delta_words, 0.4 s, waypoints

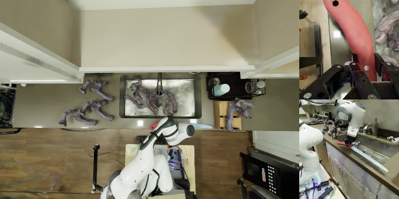R 59 1102 -89, -40 92 5, 8 -2 100, 30. Camera 1150, -6 99 10, 100 6 0

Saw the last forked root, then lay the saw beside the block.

R right 2 down 28 away 7 tipnear 1 ccw 1 tipleft 1 close 30
